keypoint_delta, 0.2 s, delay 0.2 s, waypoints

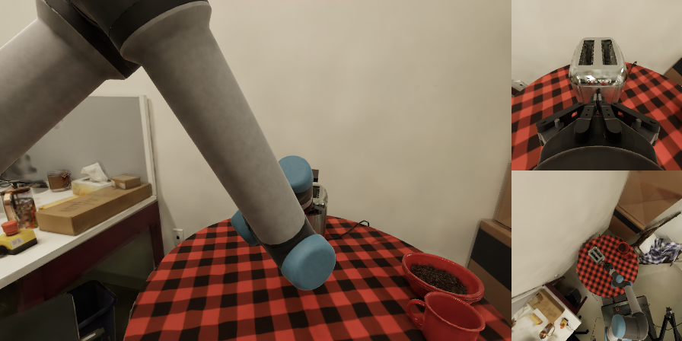R 140 293 624, 23 64 73, 95 0 -31, 2. Camera 457, 0 24 97, 100 0 0

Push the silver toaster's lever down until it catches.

R501518501506500497497500500
